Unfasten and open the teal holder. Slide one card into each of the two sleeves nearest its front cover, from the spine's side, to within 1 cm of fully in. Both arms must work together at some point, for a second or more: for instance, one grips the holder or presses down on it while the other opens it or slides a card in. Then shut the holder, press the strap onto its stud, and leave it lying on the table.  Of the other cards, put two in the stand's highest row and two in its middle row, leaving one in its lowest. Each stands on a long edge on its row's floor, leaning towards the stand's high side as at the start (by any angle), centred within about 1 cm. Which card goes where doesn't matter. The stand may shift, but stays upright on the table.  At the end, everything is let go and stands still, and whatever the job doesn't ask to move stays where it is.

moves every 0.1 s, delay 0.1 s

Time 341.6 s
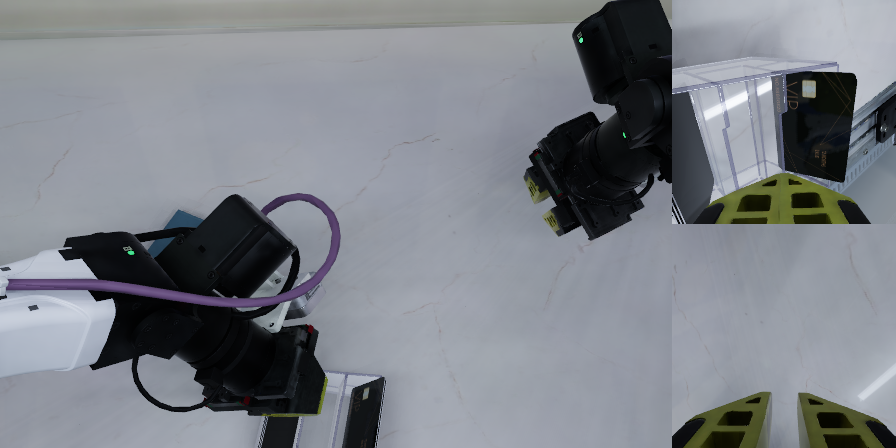C555 R553644356482594530545535418014 L497659309557582491580442484000

L500496500
L500498500
hold
hold
hold
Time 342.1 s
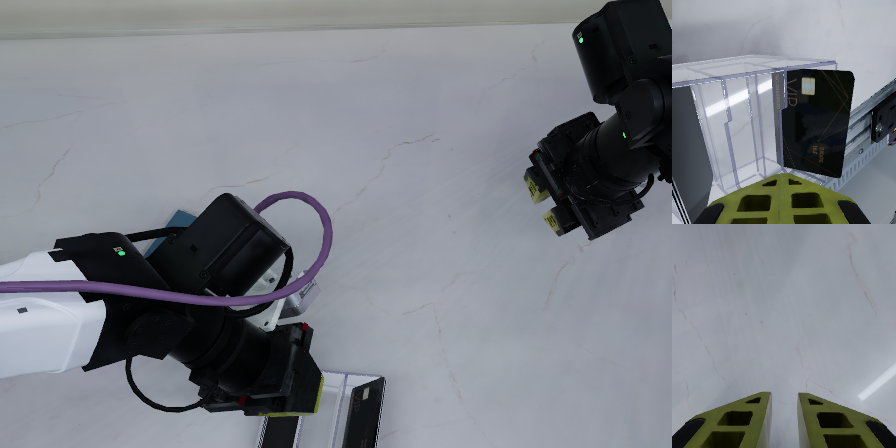C555 R553644356482594530545535418014 L497658309558581491579441485000

hold
L493503502501500501500
L487506504502499501500
L487507503
L489507503502501501500
L492507503503503501500
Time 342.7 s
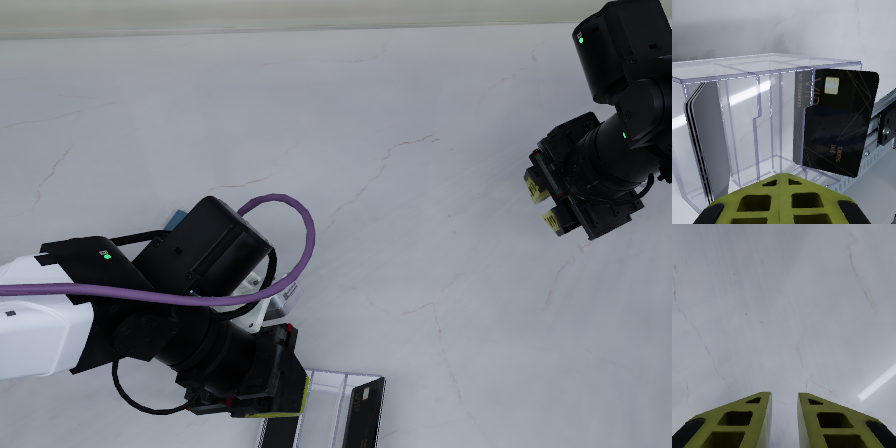C555 R553644356482594530545535418014 L493660309557581492581442489000

L493507503503503501500
L495505502503503501500
L498505501502503501500
L500506502502504502500
L500507502501504502500
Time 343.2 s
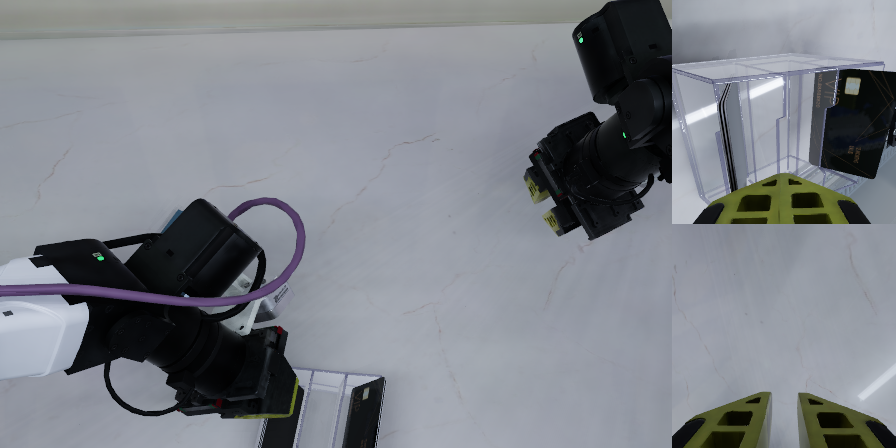C555 R553644356482594530545535418014 L491662310556582492581443488000

L500510501501504503500
L500513501500504503500
L500511501500503503500
L500509502500503503500
L501507502501503502500
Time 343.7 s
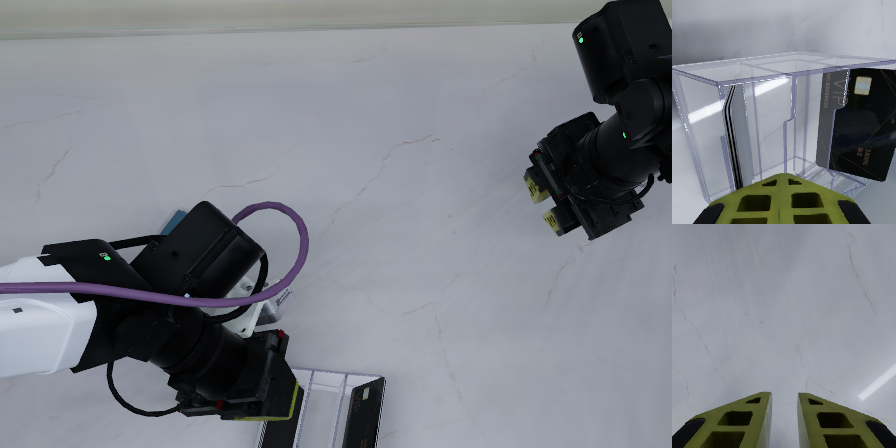C555 R553644356482594530545535418014 L491663310555583491582444487000

L501506502501502502500
L501506502
L501505502
L501504502
L501502503
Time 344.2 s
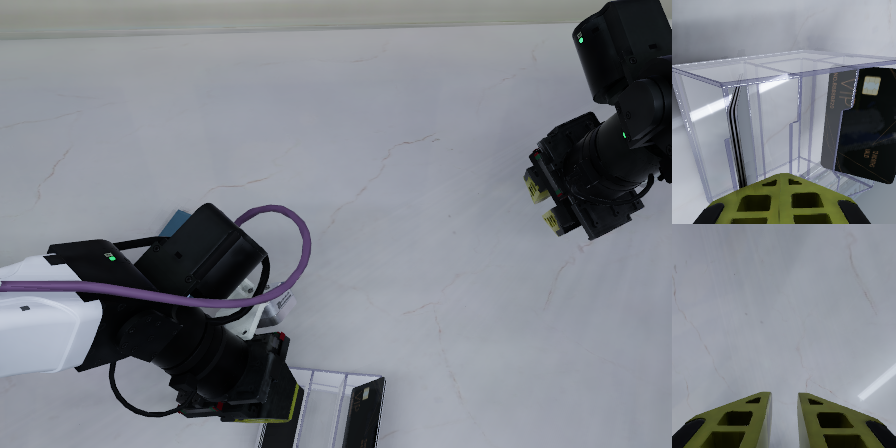C555 R553644356482594530545535418014 L491664309554583490582445486000

L501501503
L501501503
L501501502
hold
hold
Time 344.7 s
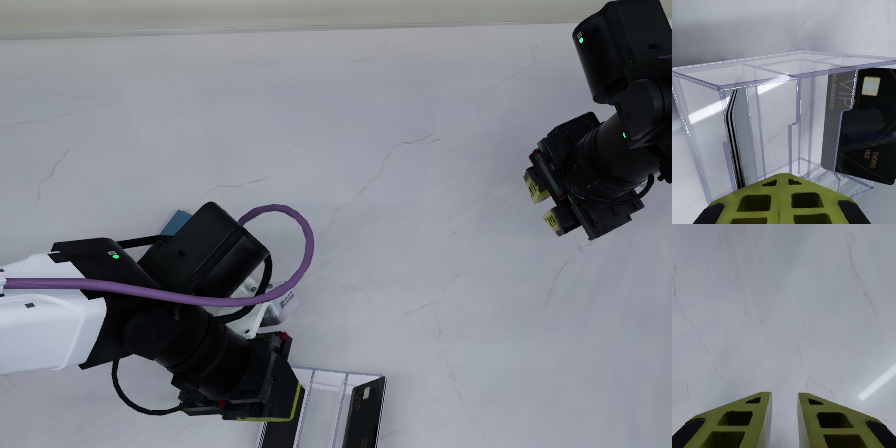C555 R553644356482594530545535418014 L491665310554583490582445485000

L499501502
L499501502
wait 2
L501501501
L502501500500500500500
L503500500
L505499499
L506498498
L507497497498500500500
L507497496
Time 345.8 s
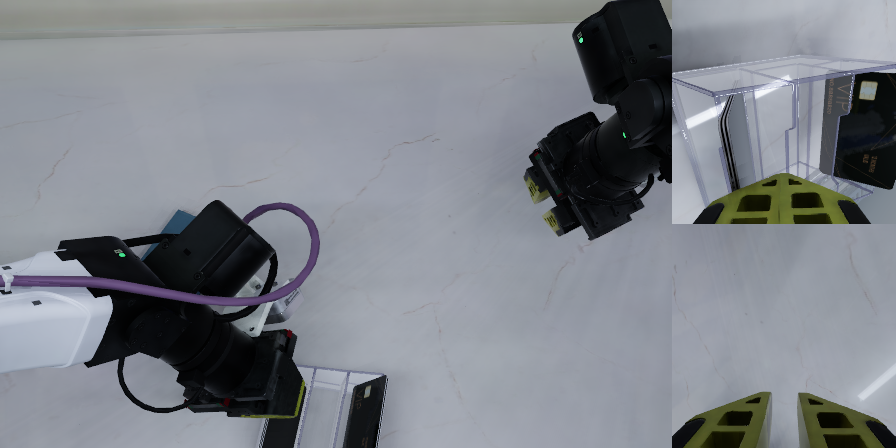C555 R553644356482594530545535418014 L492665311554584491582446484000

L508496496
L506496495
L505496495
L504495496497500499500
L504495496497500498500
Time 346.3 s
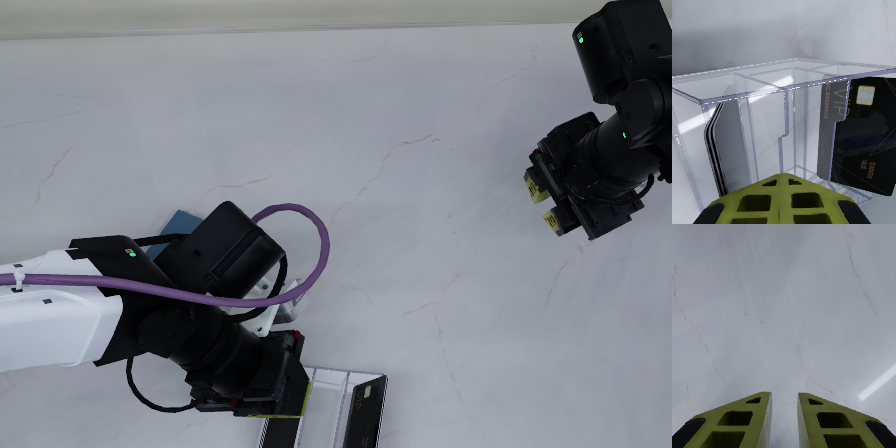C555 R553644356482594530545535418014 L493665311553585491583447484000

L504495496497500498500
L502496495497500498500
L502496495497500498500
L502496495
L502496495
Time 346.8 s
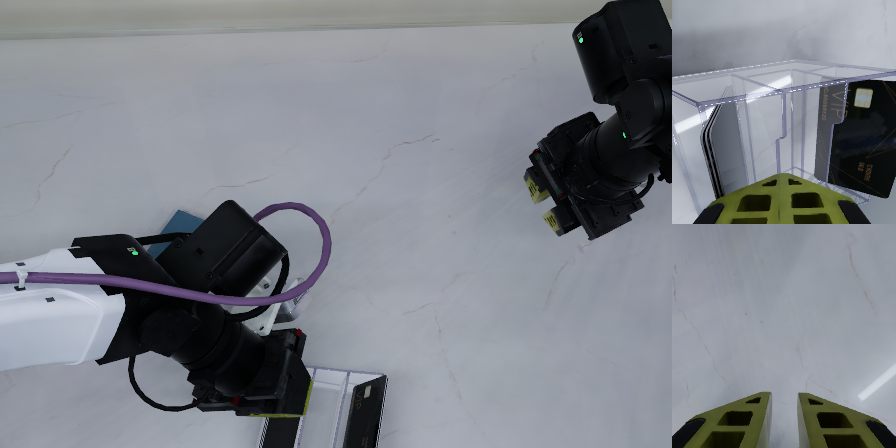C555 R553644356482594530545535418014 L494665311553584490583446485000

L501496496
L501497498
L500497499
L500498500
hold
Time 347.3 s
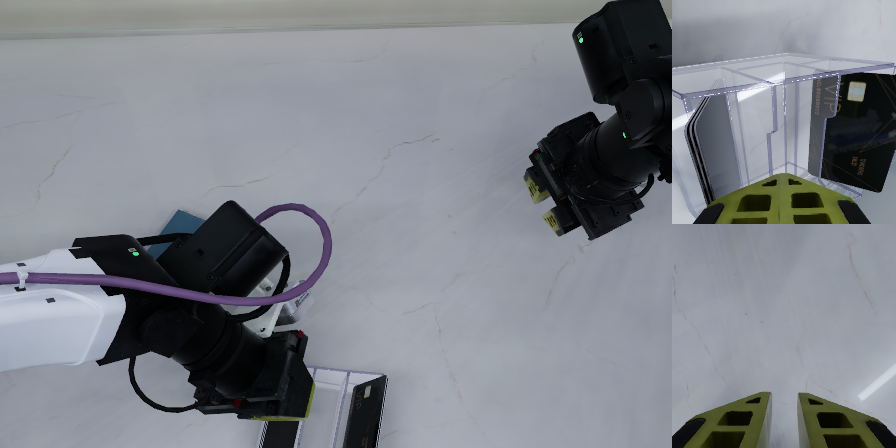C555 R553644356482594530545535418014 L494664310554583488582445485000

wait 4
L497498501
L495497502502499499500
L492498502
L490500502502499500500
L489505501
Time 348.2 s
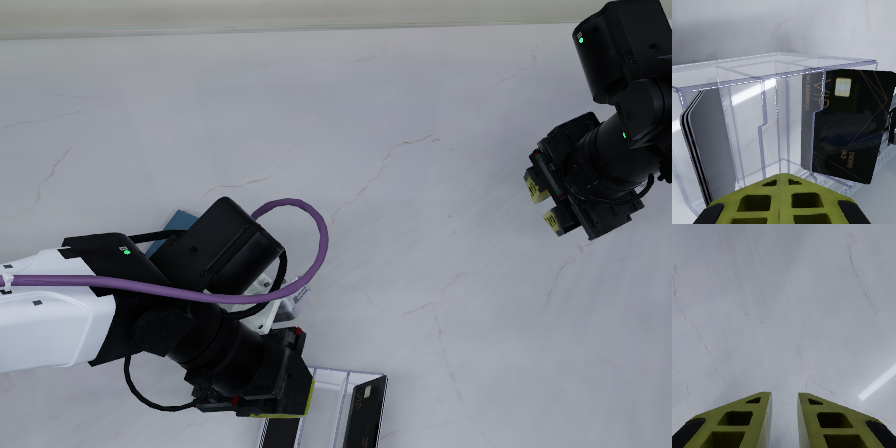C555 R553644356482594530545535418014 L494662310556582490581443485000

L488510500
L487513499500500503500
L487515498499501503500
L488515499499501504500
L490514499499501503500
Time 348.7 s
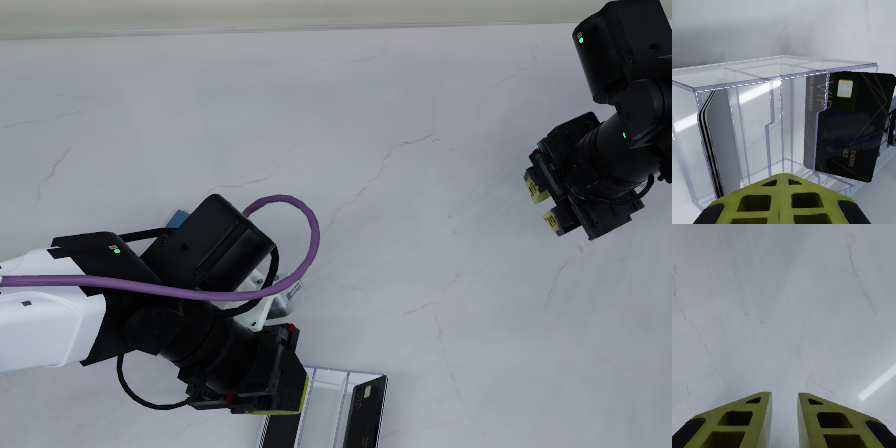C555 R553644356482594530545535418014 L493662311556582491581443485000

L491515498499501504500
L491515498499501504500
L491515498499501504500
L492515498499501504500
L491515498499501504500
L491515498499501504500
L492514498498500504500
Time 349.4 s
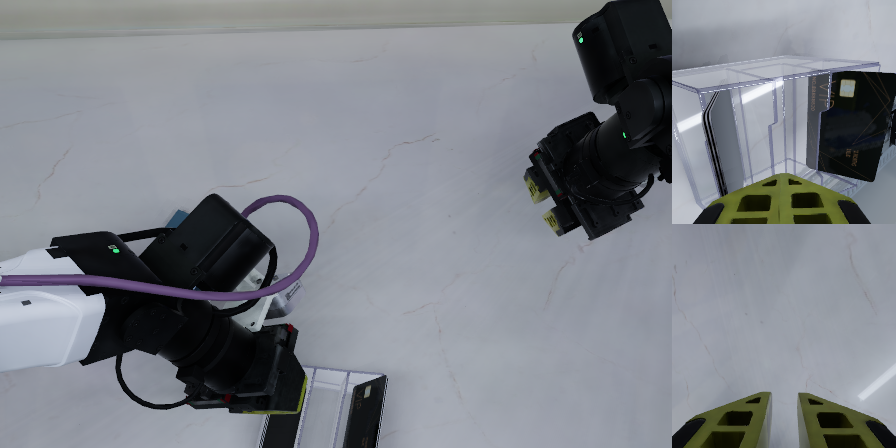C555 R553644356482594530545535418014 L492662310555583491581444484000

L494511499499500503500
L497506501
L498504501
L498503501
L498503501
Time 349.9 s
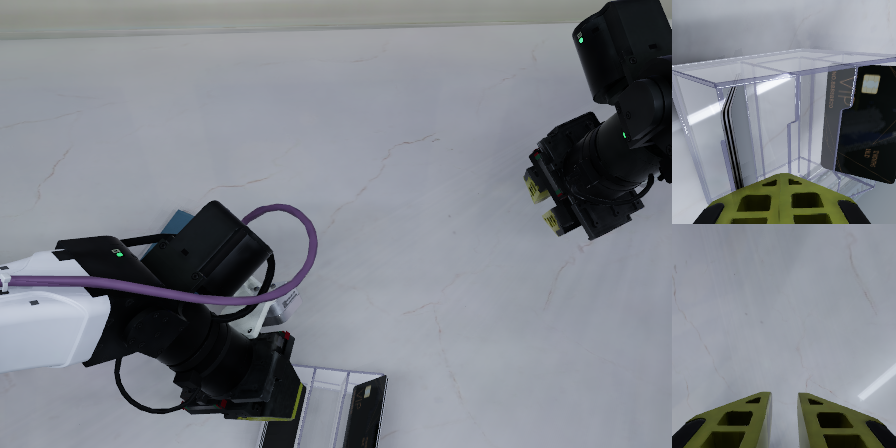C555 R553644356482594530545535418014 L491665310554584489582445484000

L498503501
L498503501
L498503501
L498503501
L498503501
L499503500
L499502500
L499503500
L499503500
L499503500
L500502500
L501502500
L503501499
L505500499
L507499499499500500500
L508498499
L510497499
L512497499
L511497499
L510497498
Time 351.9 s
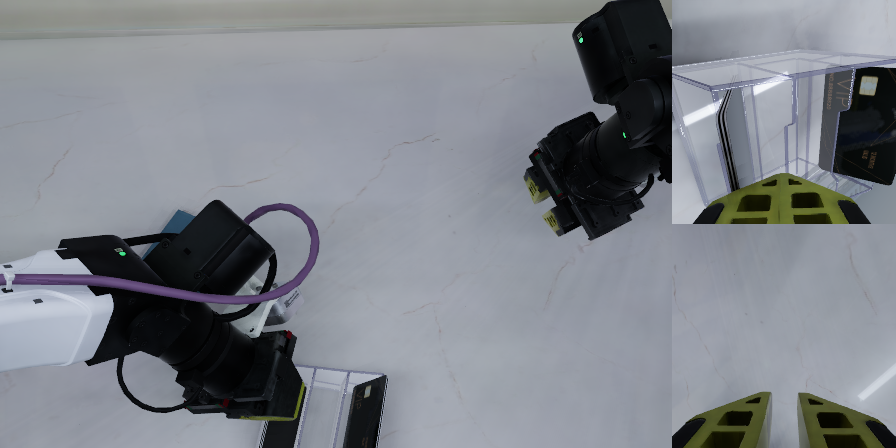C555 R553644356482594530545535418014 L492665310554583489582445484000

L508496498
L508496499
L508496499
L508496498
L507496499
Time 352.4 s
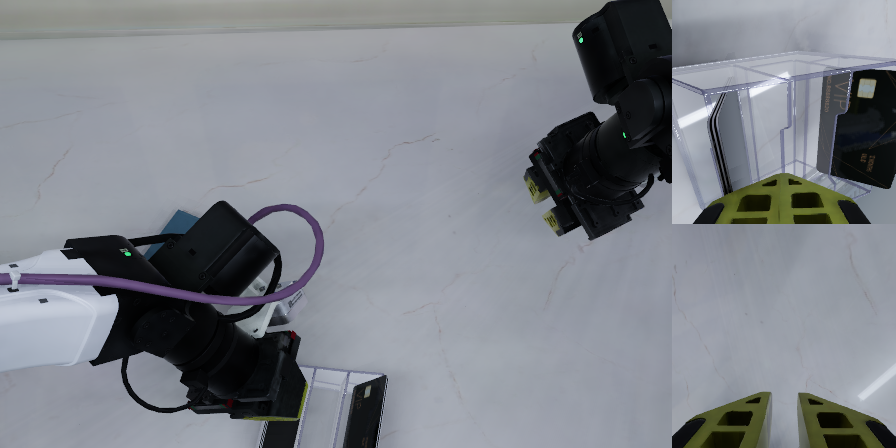C555 R553644356482594530545535418014 L493665310554584489582445485000

L505496499
L503496500
L502495500
L502495500
L502496500
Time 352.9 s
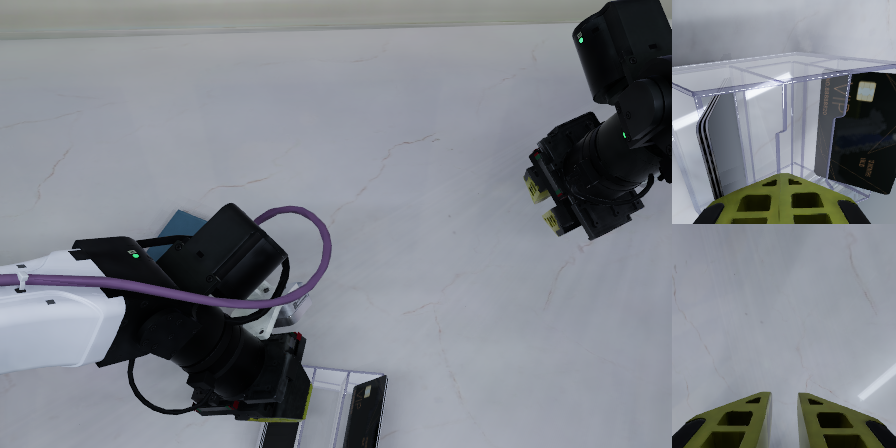C555 R553644356482594530545535418014 L494665310553584489583446485000

L502496500
L502496500
L502496500
L502496500
L501497499
L501498499
L501498499
L501498499
L501498499
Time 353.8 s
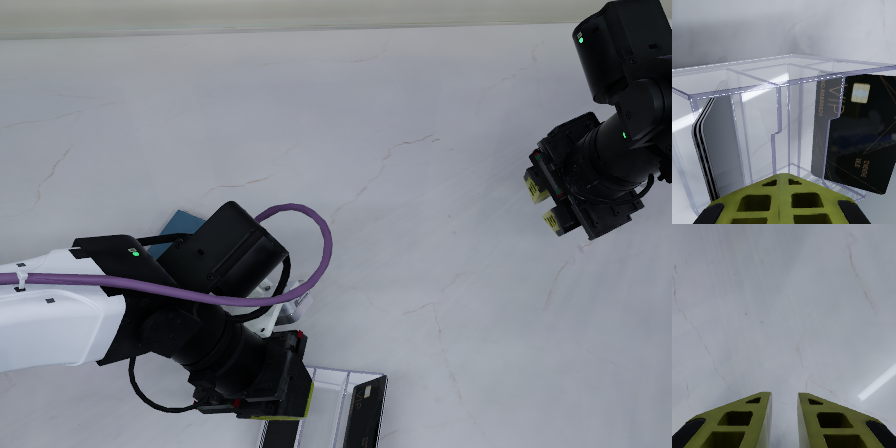C555 R553644356482594530545535418014 L494665310553584489583446485000

hold
hold
hold
L490496503500500498500
L480493506500500496500
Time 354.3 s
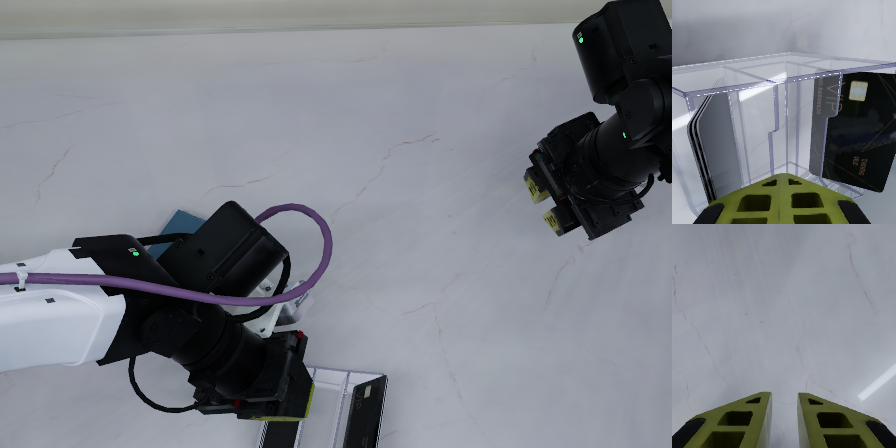C555 R553644356482594530545535418014 L494664310554584488582445485000

L469495507500500496500
L462499507
L468511499
L478518493499504501500
L494517490499504499500
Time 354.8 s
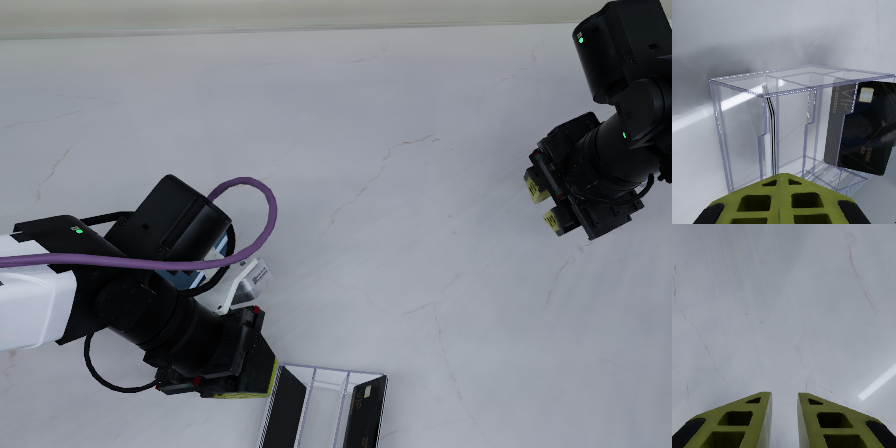C555 R553644356482594530545535418014 L486662314557581491580442488000

L505512491499503498500
L514507494500502495500
L518506495499501493500
L516501495498500491500
L512496496496500489500
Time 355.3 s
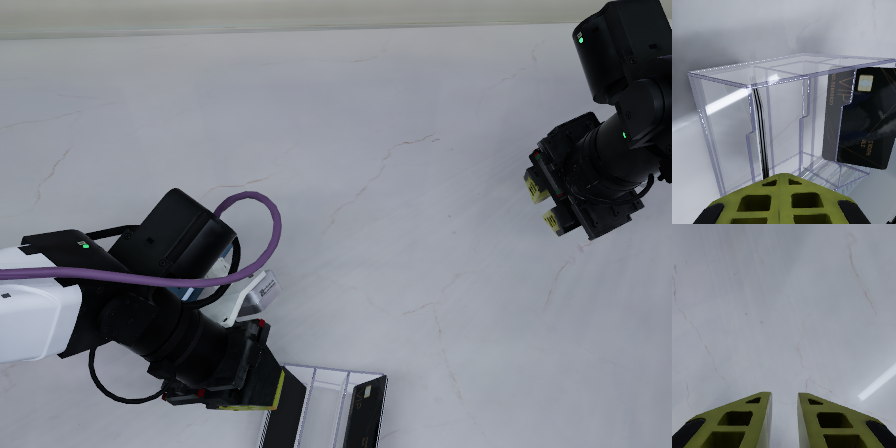C555 R553644356482594530545535418014 L488663312561579488577438485000

L515491495496500488500
L519488494496500487500
L519491494498499489500
L516494494499499492500
L513497496499499494500
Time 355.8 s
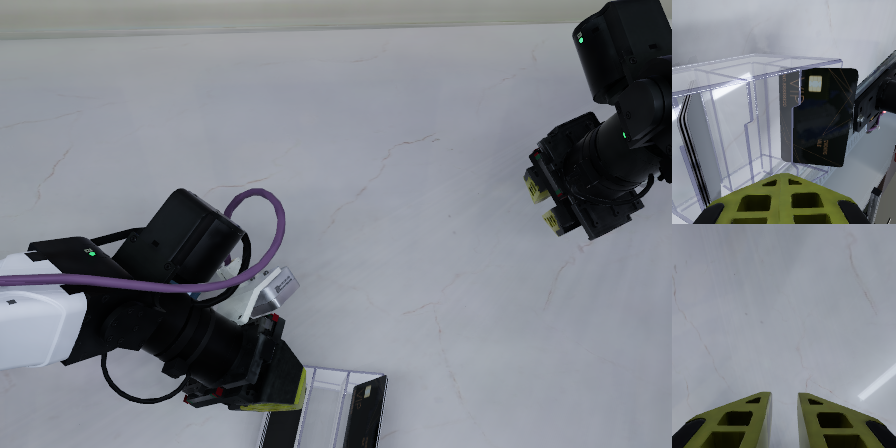C555 R553644356482594530545535418014 L495659310570570485569429488000

L511497498500499495500
L510498498500499495500
L510499498500500496500
L510499498500500496500
L507501499500500497500
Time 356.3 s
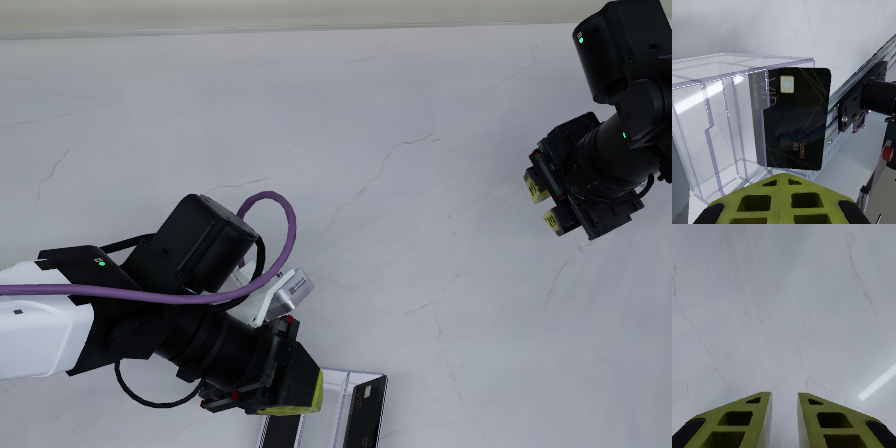C555 R553644356482594530545535418014 L499657309573567485566426489000

L505502501
L503503501
L502503501
L502503501
L502504501
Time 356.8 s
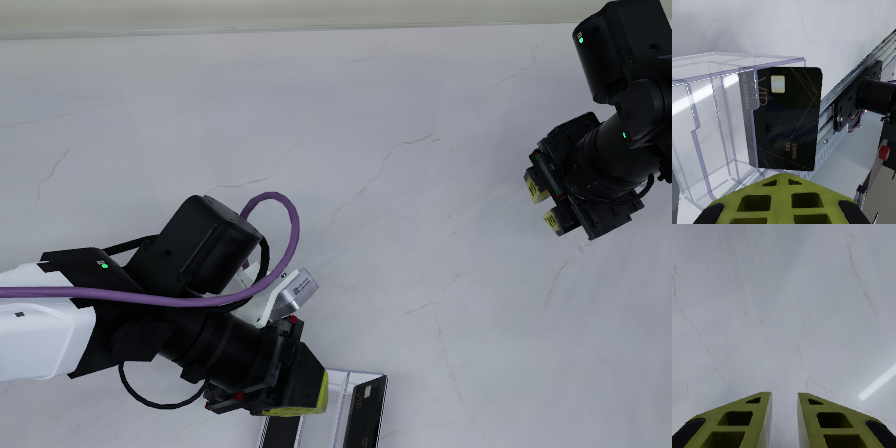C555 R553644356482594530545535418014 L500657309574566485565425489000

L501504500
L500505499
L499505499
L499504499
L499502499
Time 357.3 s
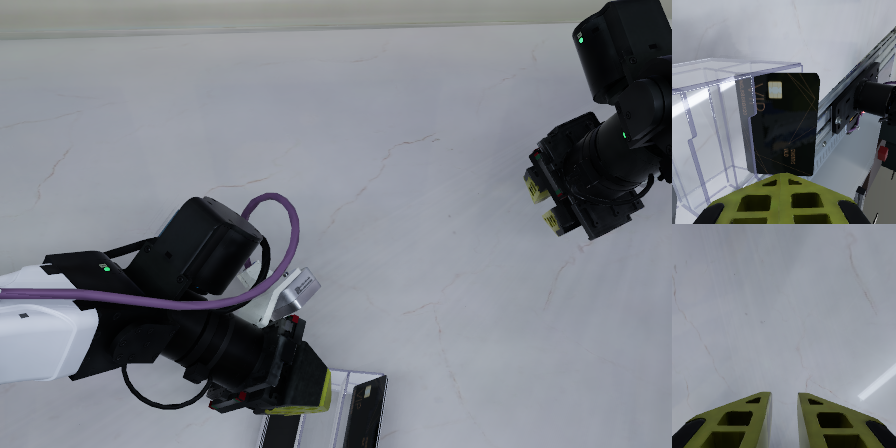C555 R553644356482594530545535418014 L500657309574565485564424489000

hold
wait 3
L489504502501500504500
L479508504502500507500
L469511506502500511500
L463512508503500513500
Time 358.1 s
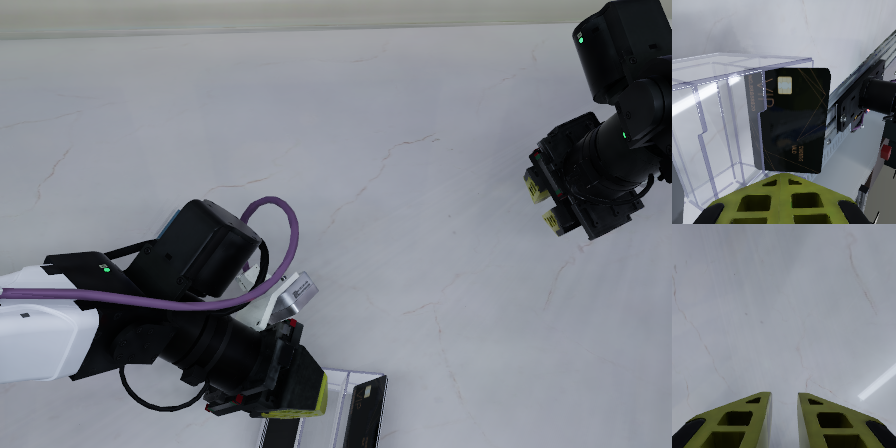C555 R553644356482594530545535418014 L498659309573567484566426489000

L470508506504500511500
L472504506505500510500
L474500507506501510500
L473498509506500509500
L478497508506500508500
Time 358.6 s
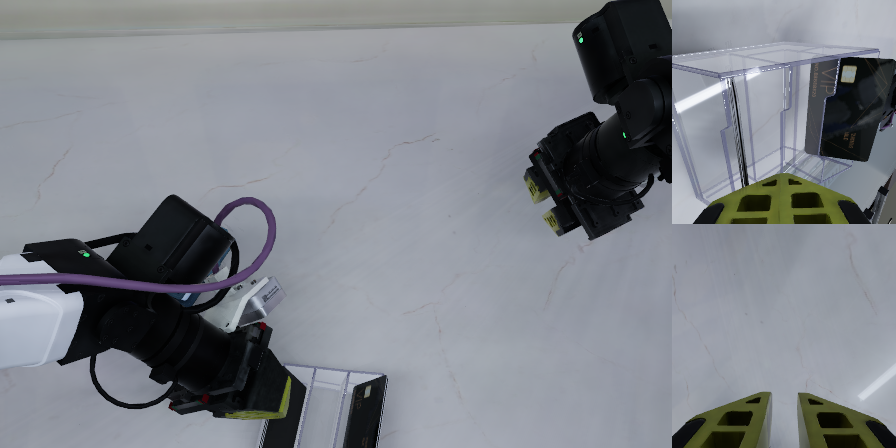C555 R553644356482594530545535418014 L489663310565574484573433489000

L482498508506500507500
L486499508506501506500
L486500509506500506500
L487503509505500507500
L488506509505499507500
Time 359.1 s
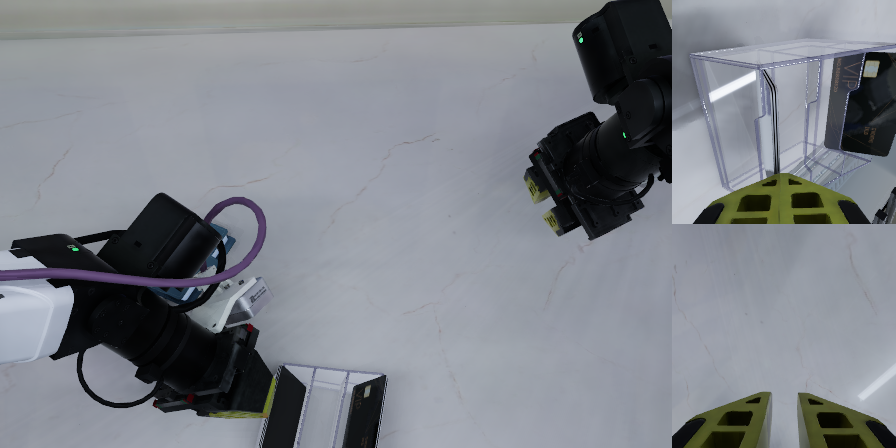C555 R553644356482594530545535418014 L486663310563576485575436487000

L488509509505499508500
L488509509504498508500
L487509508504498508500
L487509507503498508500
L487509507503498508500
L487509507503498508500
L487509507503498508500
L488509507503498508500
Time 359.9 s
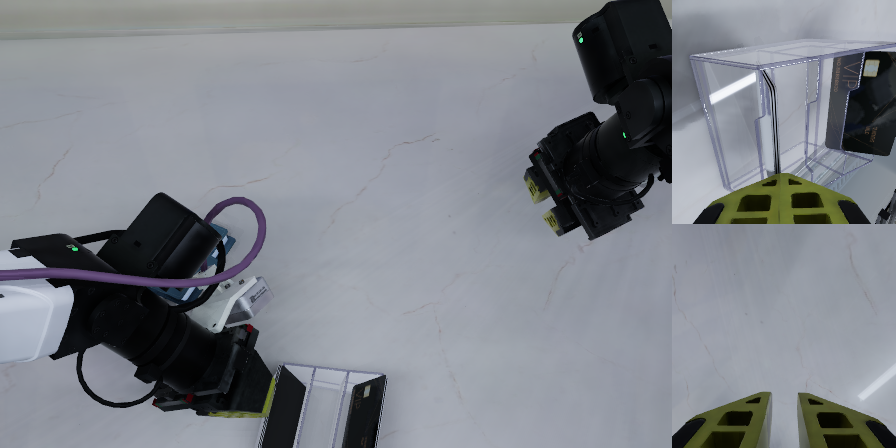C555 R553644356482594530545535418014 L486664310563577485575436485000

L489508507503498508500
L490508506502498508500
L491508504501498507500
L492508502500498506500
L493508500500498504500
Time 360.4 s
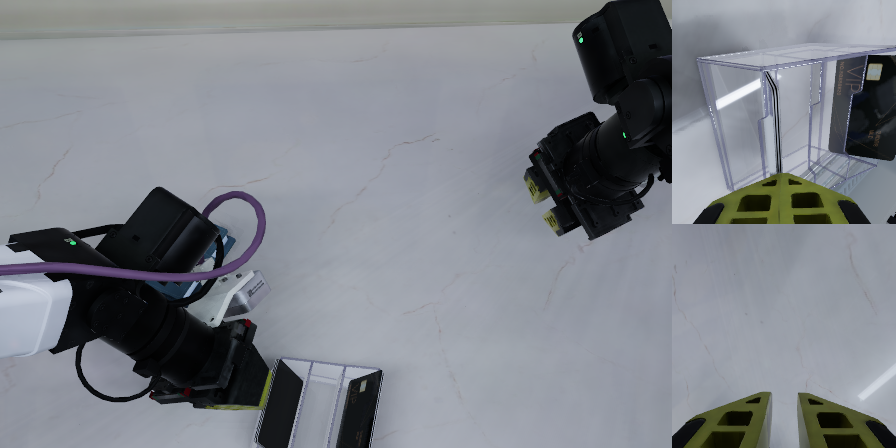C555 R553644356482594530545535418014 L485664312561579488577438484000

L493508500500499504500
L494508500500499504500
L494508499500499504500
L494508499500499504500
L494508499500499504500
L494508499500499504500
L494508499500499504500
L494508499500499504500
L494508499500499504500
L497503500500498503500
L500498501501497502500
L500495502501497501500
L500492502502496501500
L497492503503496500500
L495492504503496499500
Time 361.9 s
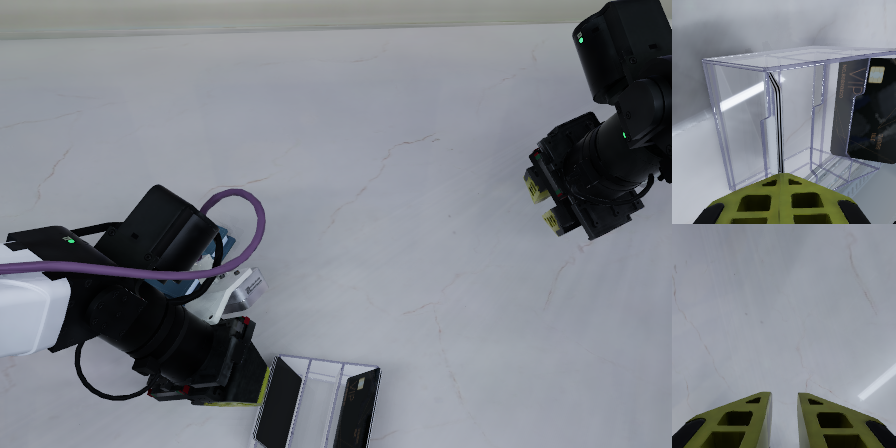C555 R553644356482594530545535418014 L482665314556583492581444484000

L498489503502498494500
L501486501501499491500
L507484498501501489500
L511485495500504489500
L514487494499505489500
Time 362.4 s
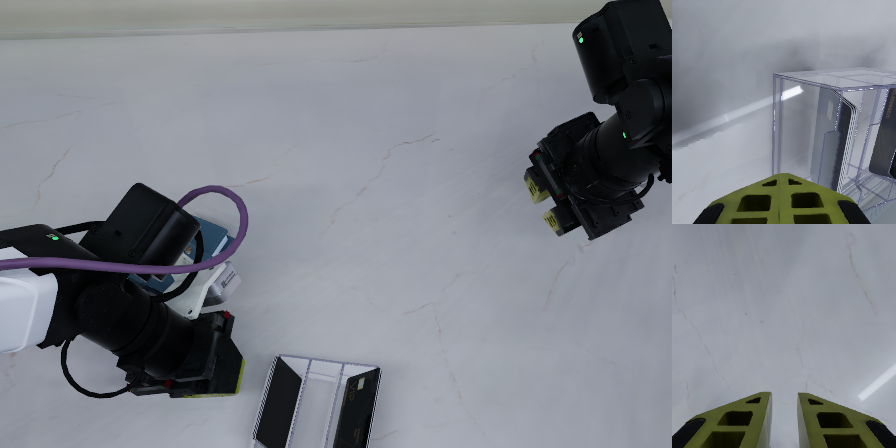C555 R553644356482594530545535418014 L477667317551586497585449489000

L515488494499505489500
L516491494498506490500
L517494493497506491500
L517493493497506491500
L518489494498505490500
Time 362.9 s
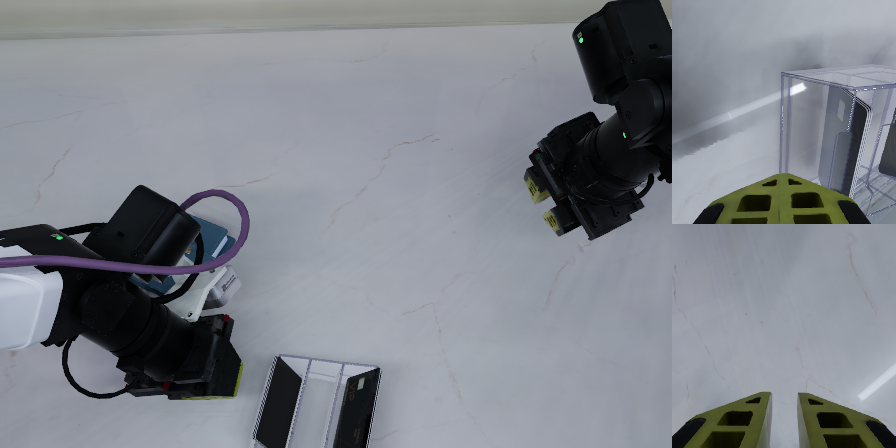C555 R553644356482594530545535418014 L476669317550586495586450488000

L518485495499505489500
L519485495499504488500
L519485495499504488500
L519485495499504488500
L518485495498504489500
L516486495498503489500
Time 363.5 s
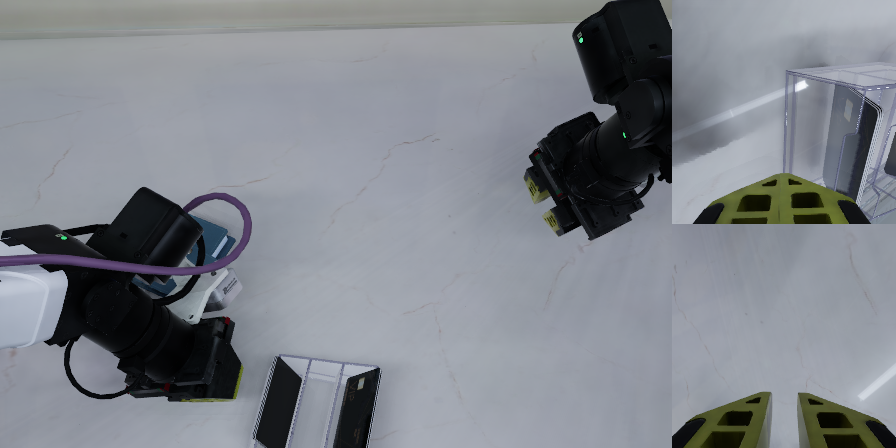C555 R553644356482594530545535418014 L476669316550586494586450487000

L515486496499503490500
L513488498499502492500
L510490499500502494500
L507492500500501496500
L504494501
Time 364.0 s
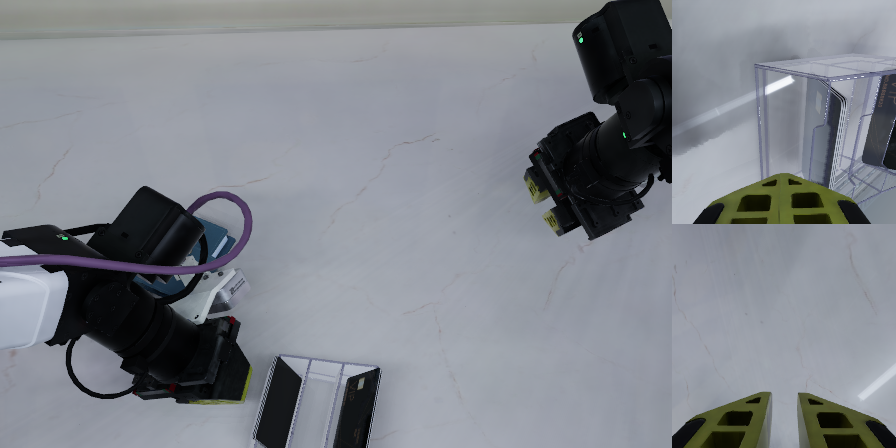C555 R553644356482594530545535418014 L479667315556583491581444486000

L502496501
hold
hold
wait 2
L504501499499500501500
L509501497498501501500
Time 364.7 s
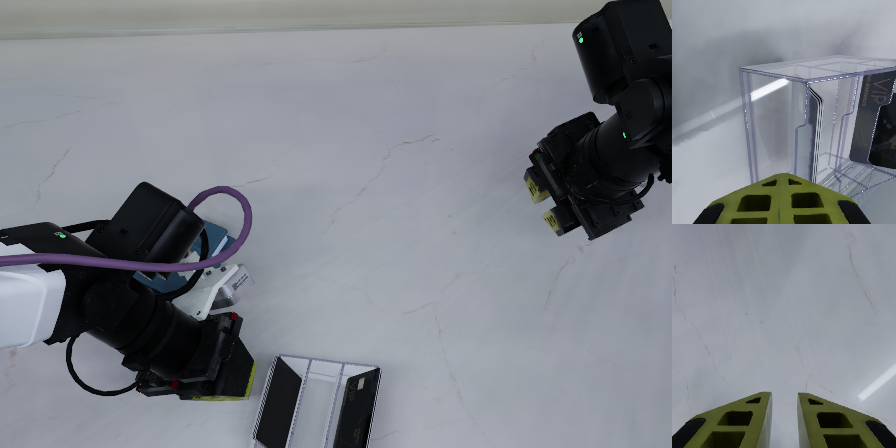C555 R553644356482594530545535418014 L481666315558581491580442485000

L512501496497502501500
L512504497496501502500
L511507497495500503500
L510508496495500503500
L506509496495500503500
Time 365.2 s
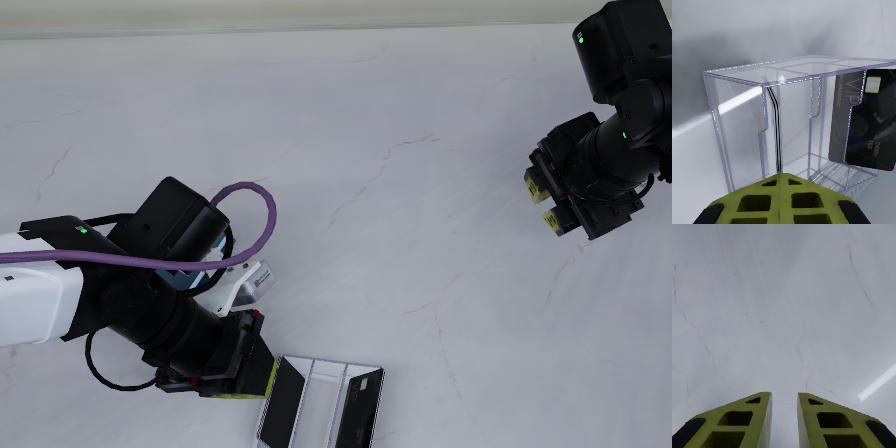C555 R553644356482594530545535418014 L486663314558581489579441483000

L505509497496500503500
L505508498496499503500
L506508498496500503500
L506508498496500503500
L506509498496500503500
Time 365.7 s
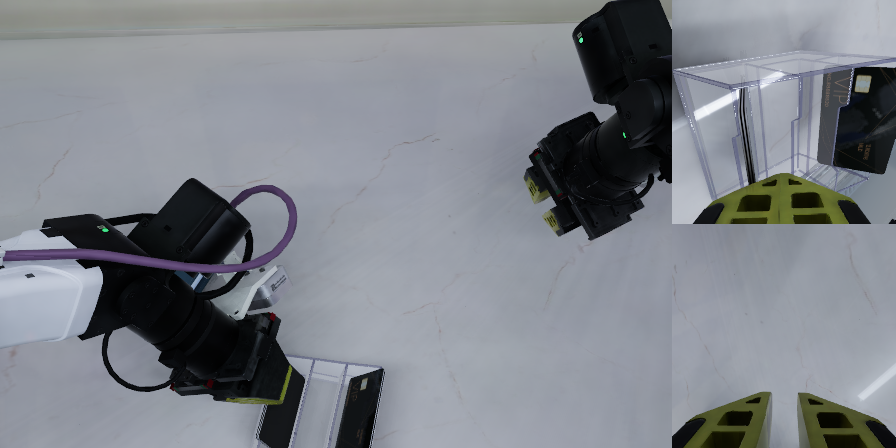C555 R553644356482594530545535418014 L489663313557581486579441483000

L503509498496499503500
L500509498497499503500
L499509500497499503500
L498509500498499503500
L498509500498499503500
